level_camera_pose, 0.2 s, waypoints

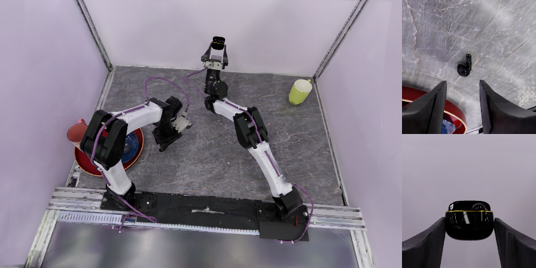R 76 639 796, 13 -68 72, 98 0 -18, 54. L -163 877 450, 2 100 2, 58 0 -82, 35. Camera 919, 1 87 50, 100 -1 0
R519660449513432572598500482054 L459719362502600502558500418035

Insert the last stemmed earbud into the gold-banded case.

R519660449513433573598499482013 L459724361501600501558501419036
